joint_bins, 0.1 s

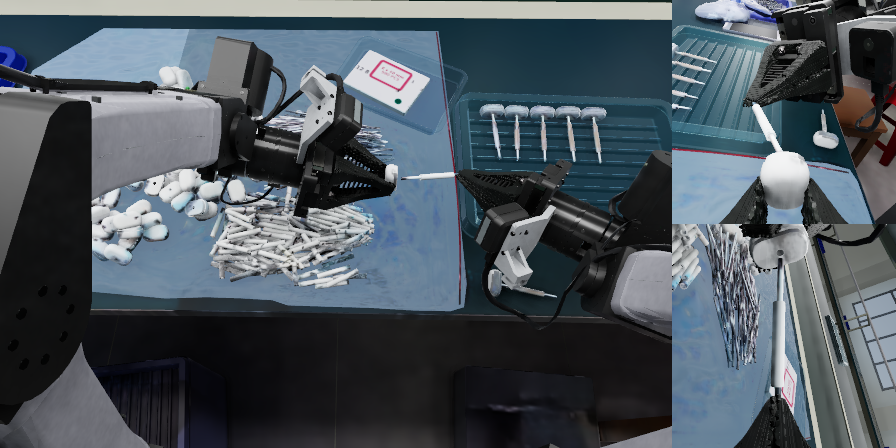R joints -23 99 28 37 -75 -98, 335 -147 93, 58 80 -16, 43 -14 89, 1. L joints -11 110 61 -19 75 55, 321 -49 107, -10 -97 -23, -98 5 21, 19. Camera 60 -10 557, 42 2 -91, 2 -100 -1

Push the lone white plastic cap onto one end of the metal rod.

129 128 129 126 128 127 0 128 128 128 128 128 128 0
